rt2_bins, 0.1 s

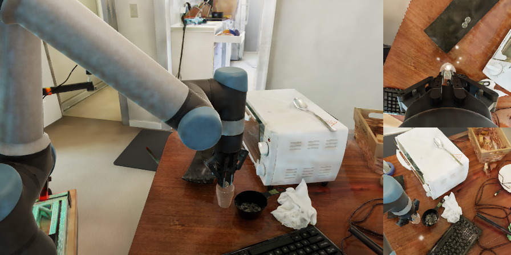R 509 37 91, 0 0 -100, 98 17 0, 16. Camera 231 -472 542, 30 84 -45, 94 -34 -1

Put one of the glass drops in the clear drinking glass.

0 128 128 128 128 128 128 164
